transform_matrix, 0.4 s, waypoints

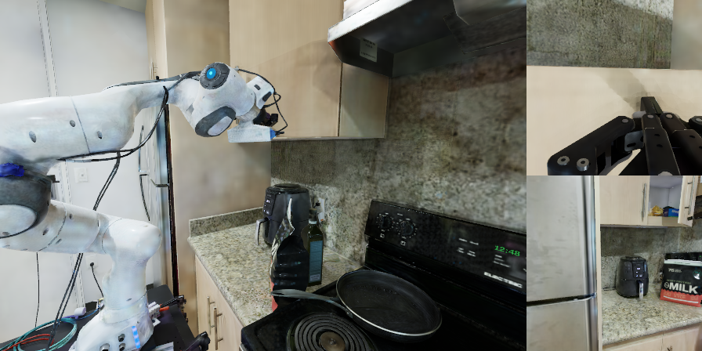R 469 -118 624, 84 48 -25, -49 87 -1, 0. Camera -43 -743 558, 61 78 -14, 79 -62 0
matrix: -0.213 -0.494 0.843 0.469 -0.131 0.870 0.476 -0.118 -0.968 -0.010 -0.250 0.624; gripper: 0.000

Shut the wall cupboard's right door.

matrix: -0.239 -0.360 0.902 0.546 -0.094 0.933 0.347 -0.085 -0.966 -0.002 -0.257 0.622
